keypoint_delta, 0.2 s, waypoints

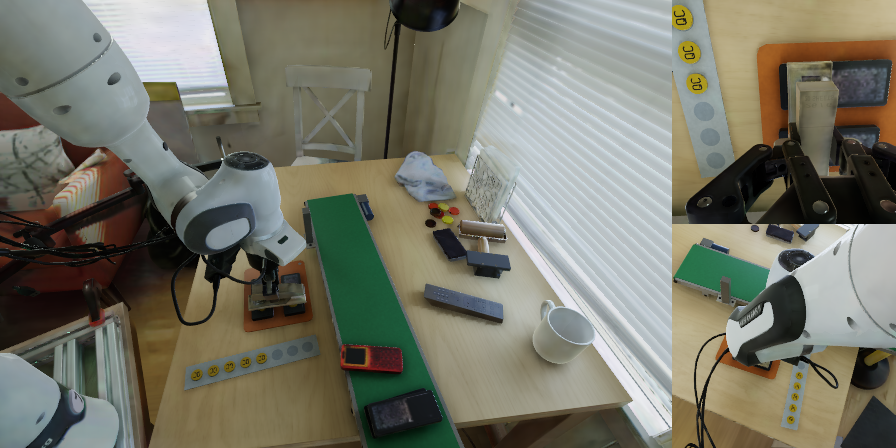R -154 614 441, -2 100 -2, -17 1 99, 29. Camera 679, -1 68 74, 100 2 0

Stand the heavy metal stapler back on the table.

R505487471502501518508500490
